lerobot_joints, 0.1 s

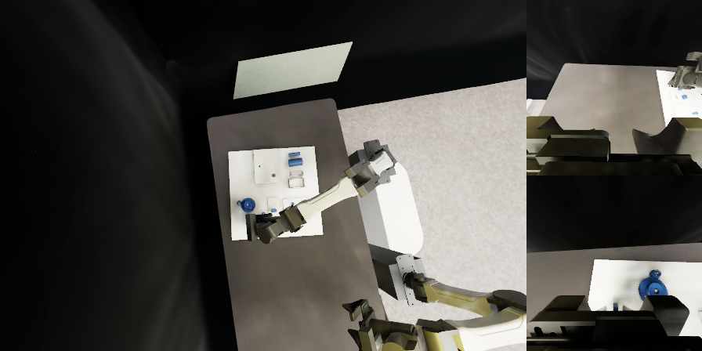R joints 19 136 112 -25 17 19, 562 -91 31, 68 -7 -73, -10 -99 0, 30. L joints -1 71 71 -42 0 -1, 332 244 223, 74 -2 -67, -1 -100 2, 73. Camera 520 -124 1058, -2 -16 -99, -98 20 -1
{"right_j1.pos": 19.3, "right_j2.pos": 136.3, "right_j3.pos": 111.5, "right_j4.pos": -24.9, "right_j5.pos": 16.9, "right_j6.pos": 19.2, "right_grip.pos": 41, "left_j1.pos": -0.7, "left_j2.pos": 71.3, "left_j3.pos": 71.5, "left_j4.pos": -42.2, "left_j5.pos": 0.4, "left_j6.pos": -1.0, "left_grip.pos": 98}

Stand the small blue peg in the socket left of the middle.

{"right_j1.pos": 19.4, "right_j2.pos": 135.7, "right_j3.pos": 110.9, "right_j4.pos": -24.5, "right_j5.pos": 16.9, "right_j6.pos": 19.3, "right_grip.pos": 41, "left_j1.pos": -0.7, "left_j2.pos": 71.3, "left_j3.pos": 71.5, "left_j4.pos": -42.2, "left_j5.pos": 0.4, "left_j6.pos": -1.0, "left_grip.pos": 98}
